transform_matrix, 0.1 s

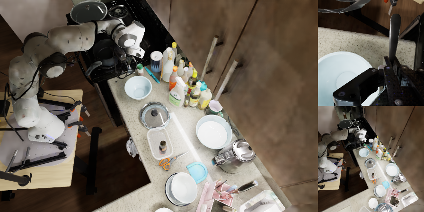R 464 280 115, -42 -24 -88, -50 87 0, 9. Camera 620 -546 1185, 5 46 -88, 100 -9 2
matrix: -0.759 -0.501 -0.416 0.464 -0.440 0.865 -0.240 0.280 0.480 0.001 -0.877 0.115; gripper: 0.009

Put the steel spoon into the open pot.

matrix: -0.751 -0.499 -0.431 0.434 -0.430 0.866 -0.255 0.313 0.501 -0.006 -0.866 0.139; gripper: 0.000
